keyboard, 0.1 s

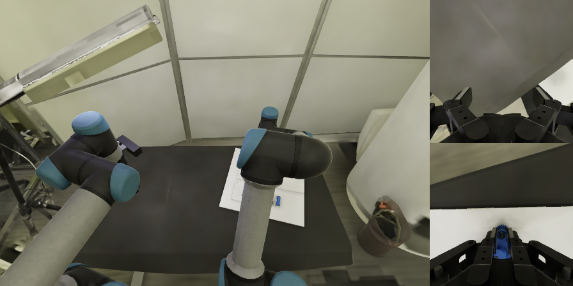R 239 932 802, 0 100 1, 96 0 -29, 15. L -317 650 429, 2 100 2, 78 0 -62, 85. Camera 970, -2 72 69, 100 2 0

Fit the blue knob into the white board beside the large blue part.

R> z14
